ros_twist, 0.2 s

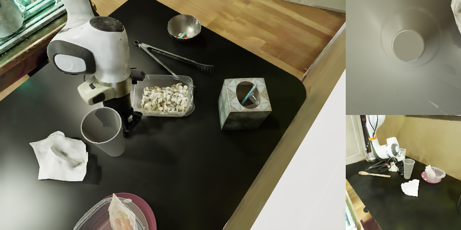R 561 8 14, 19 -28 -94, -83 -55 0, 20. Camera 877 -109 723, -30 34 -89, 75 66 0

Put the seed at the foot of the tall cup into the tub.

twist: {linear: {x: -0.005, y: -0.001, z: 0.014}, angular: {x: 0.00, y: 0.00, z: 0.00}}
gripper: {position: 0.000}
